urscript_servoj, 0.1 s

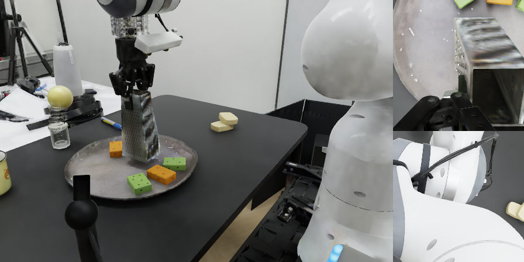R joints -29 11 19 -127 -6 139 -9, 542 -93 176, 1 -1 -100, -7 100 -2, 47. Camera -17 438 427, 52 -75 -40, -82 -57 1
servoj([-0.4977, 0.1972, 0.3329, -2.2230, -0.1000, 2.4315, -0.1620])
rq_move(120)

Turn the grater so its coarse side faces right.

servoj([-0.4926, 0.2452, 0.3269, -2.2196, -0.1028, 2.4667, -0.1499])
rq_move(234)
